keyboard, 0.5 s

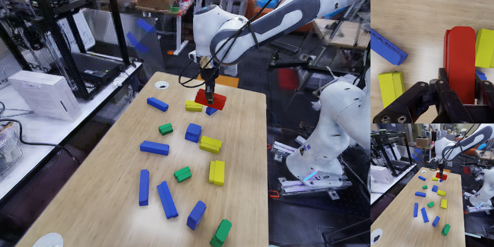R 135 487 623, 20 98 -2, -20 3 -98, 32. Camera 686, 3 72 69, 100 -5 0

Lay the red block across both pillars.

> a29 r12 s50 k1 e3 j1 x32
